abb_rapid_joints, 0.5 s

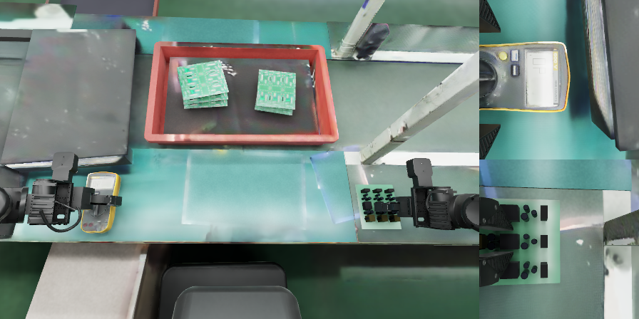R joints -65 -101 74 -110 -115 62 -22, 319 -498 33, 17 1 -99, 0 -100 -1, 29. L joints 72 85 66 -117 139 59 55, 326 385 35, 13 1 -99, 1 -100 -1, 108. Camera 165 7 869, 35 -5 -94, 0 -100 5
T_ROB_R: MoveAbsJ [-64.5,-100.8,74.1,-109.6,-114.9,61.7,-21.9], vmax, fine, tool0;
T_ROB_R: g_MoveTo 29.2;
T_ROB_L: MoveAbsJ [71.9,85.4,65.8,-117.0,138.7,59.4,55.0], vmax, fine, tool0;
T_ROB_L: g_MoveTo 107.8;

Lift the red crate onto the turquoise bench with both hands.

T_ROB_R: MoveAbsJ [-67.1,-101.2,68.6,-112.2,-125.2,65.1,-31.8], vmax, fine, tool0;
T_ROB_R: g_MoveTo 51.9;
T_ROB_L: MoveAbsJ [69.3,88.2,69.8,-114.9,147.6,61.4,61.9], vmax, fine, tool0;
